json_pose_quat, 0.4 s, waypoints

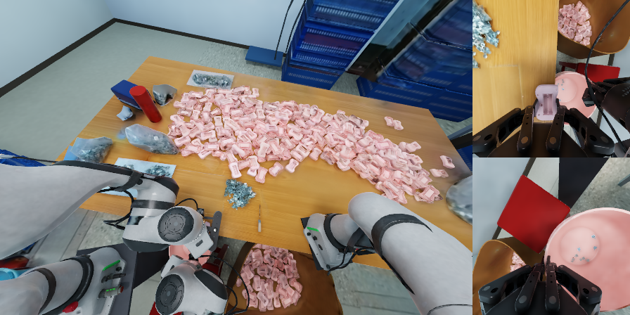R -72 118 -83, -9 -2 -100, 97 21 -9, 7. L 89 93 16, -3 1 -100, -96 28 3, 42. Camera 81 -13 699, 44 -14 -89, -14 -99 8
{"right": {"position": [-0.072, 0.118, -0.083], "rotation": [0.028, -0.629, -0.777, 0.034], "gripper": 0.007}, "left": {"position": [0.089, 0.093, 0.016], "rotation": [0.010, 0.602, -0.798, -0.013], "gripper": 0.042}}

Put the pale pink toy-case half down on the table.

{"right": {"position": [-0.071, 0.118, -0.083], "rotation": [0.028, -0.628, -0.777, 0.033], "gripper": 0.000}, "left": {"position": [0.088, 0.092, 0.024], "rotation": [0.013, 0.599, -0.800, -0.016], "gripper": 0.002}}
